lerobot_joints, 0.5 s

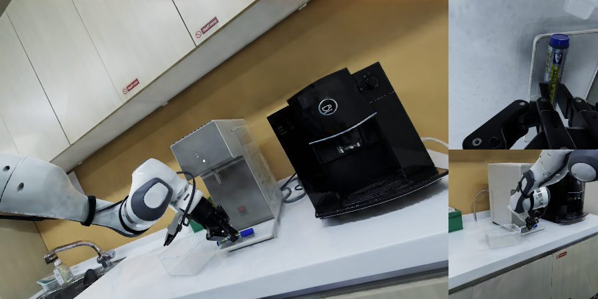R joints 73 45 -66 -123 43 153 73, 636 32 45, 33 -27 -90, 94 4 34, 18. Camera 35 -305 273, 93 36 3, 34 -83 -45
{"j1.pos": 73.1, "j2.pos": 44.8, "j3.pos": -65.7, "j4.pos": -122.5, "j5.pos": 43.3, "j6.pos": 153.3, "j7.pos": 73.2, "grip.pos": 20}

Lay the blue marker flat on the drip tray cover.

{"j1.pos": 70.8, "j2.pos": 46.5, "j3.pos": -64.6, "j4.pos": -120.1, "j5.pos": 44.4, "j6.pos": 152.3, "j7.pos": 74.8, "grip.pos": 0}
